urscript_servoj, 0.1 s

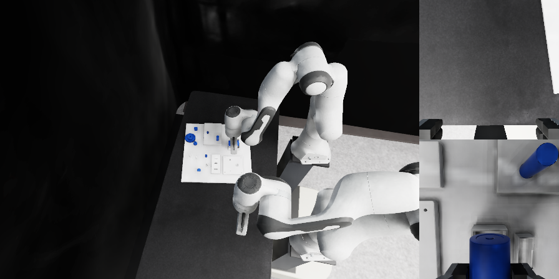R joints 10 15 -2 -151 2 161 42, 402 -196 60, -9 -2 -100, 16 -99 0, 32. L joints 0 -37 1 -159 0 119 46, 324 256 301, -4 0 -100, 0 -100 0, 78. Camera 400 562 1298, 10 -52 -85, -98 -18 0
servoj([0.1788, 0.2639, -0.0407, -2.6303, 0.0352, 2.8042, 0.7349]) # right
rq_move(151) # right
servoj([0.0051, -0.6484, 0.0114, -2.7715, 0.0083, 2.0808, 0.7967]) # left
rq_move(0) # left

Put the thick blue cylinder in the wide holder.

servoj([0.1777, 0.2873, -0.0375, -2.6319, 0.0371, 2.8208, 0.7353]) # right
rq_move(255) # right
